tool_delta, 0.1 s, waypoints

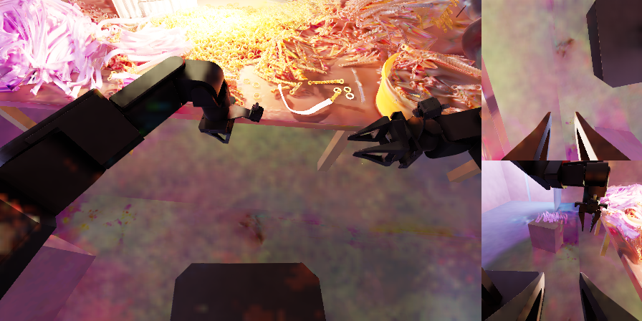R 241 369 253, -99 17 -3, -3 0 100, 37. L -39 454 339, 17 99 -3, -20 0 -98, 25. Base. Camera 577, 0 86 50, 100 0 0

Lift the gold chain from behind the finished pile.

R500500500500502500500 L500500500500501502501 B514504505
